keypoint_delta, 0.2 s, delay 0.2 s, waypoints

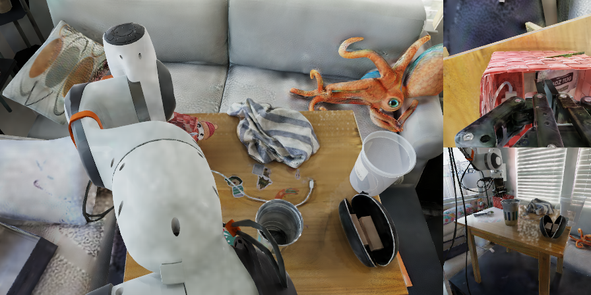R -157 741 506, 0 100 6, 24 -6 97, 8. Camera 800, 1 84 54, 100 -1 0

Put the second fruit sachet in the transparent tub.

R501492501510500517506499503
